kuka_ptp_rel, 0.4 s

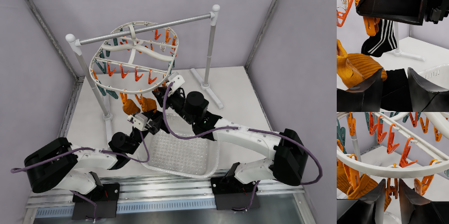R joints 51 72 51 28 10 -5, 303 8 337, 75 66 11, 66 -75 4, 16. L joints -56 80 20 78 -15 8, 259 15 245, 74 -61 29, -63 -78 -4, 38. Camera -174 -26 881, 56 -1 -83, -5 -100 -3

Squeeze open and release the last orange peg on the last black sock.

R: PTP_REL {A1 -3.10, A2 -0.59, A3 2.95, A4 -6.85, A5 -7.83, A6 1.10}
R: GRIP(0.0)
L: PTP_REL {A1 1.81, A2 0.76, A3 1.52, A4 -0.93, A5 1.67, A6 -0.82}
L: GRIP(0.0)
